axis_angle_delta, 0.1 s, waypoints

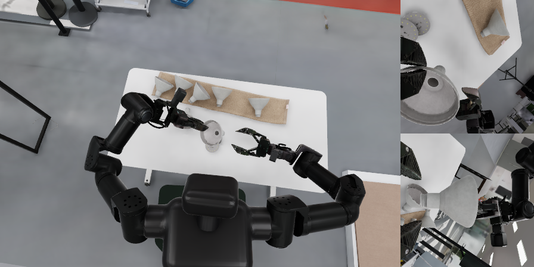R 371 -130 217, 32 94 -9, 84 -24 49, 64. L 412 2 239, -8 -84 -54, -74 -31 60, 5. Camera 13 33 1354, 31 -1 -95, 2 -100 1

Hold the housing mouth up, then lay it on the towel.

right position: 1.0 2.0 0.0; rotation: 0.39 -0.72 0.57 0.3; gripper: 6.5
left rotation: -1.00 0.07 -0.07 0.2; gripper: 0.0
